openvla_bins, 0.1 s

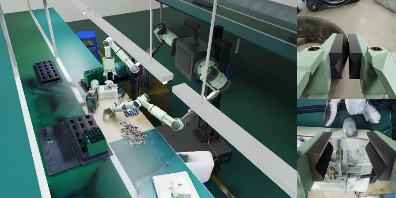R -338 -183 2311, 0 82 57, 97 -14 20, 37. L -276 74 2037, -60 13 79, 61 -56 56, 6. Camera 1282, 0 -83 -56

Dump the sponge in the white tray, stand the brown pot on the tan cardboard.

128 128 128 128 128 128 132 129 129 130 128 128 128 0
